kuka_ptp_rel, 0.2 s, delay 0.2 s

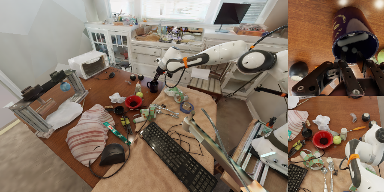R joints -11 61 29 -63 -15 141 -28, 850 139 109, 33 27 -91, -60 80 2, 26. Camera 255 718 677, 58 -45 -68, -62 -79 0

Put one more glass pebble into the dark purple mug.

PTP_REL {A1 3.95, A2 -0.24, A3 -3.43, A4 4.59, A5 -0.04, A6 -5.25, A7 8.82}
GRIP(50.0)
